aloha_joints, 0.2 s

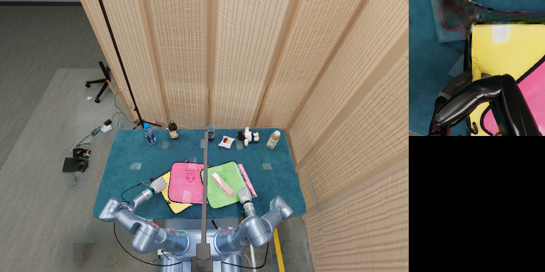R joints 31 -94 -13 -96 -52 87 -69, 294 -297 12, 0 0 -100, 94 35 0, 9, tips -25 100 101, -44 115 130, -48 85 91, -60 85 75, -70 83 58. L joints -32 -84 2 -64 103 57 26, 373 286 14, 0 0 -100, 57 -82 0, 8, tips 26 98 106, 50 109 129, 49 82 88, 57 80 67, 73 82 57. Camera -132 4 1418, 55 -2 -83, -1 -100 1
[-0.552, -1.468, 0.034, -1.113, 1.803, 0.995, 0.449, 0.08, 0.026, 0.098, 0.106, 0.050, 0.109, 0.129, 0.049, 0.082, 0.088, 0.057, 0.080, 0.067, 0.073, 0.082, 0.057, 0.542, -1.638, -0.235, -1.682, -0.915, 1.526, -1.212, 0.08, -0.025, 0.100, 0.101, -0.044, 0.115, 0.130, -0.048, 0.085, 0.091, -0.060, 0.085, 0.075, -0.070, 0.083, 0.058]

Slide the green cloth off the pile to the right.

[-0.552, -1.468, 0.034, -1.113, 1.803, 0.995, 0.449, 0.00, 0.026, 0.098, 0.107, 0.050, 0.109, 0.129, 0.049, 0.082, 0.088, 0.057, 0.080, 0.067, 0.073, 0.082, 0.057, 0.434, -1.608, -0.259, -1.676, -0.931, 1.580, -1.153, 0.00, -0.025, 0.100, 0.101, -0.044, 0.115, 0.130, -0.048, 0.085, 0.091, -0.060, 0.085, 0.075, -0.070, 0.083, 0.058]
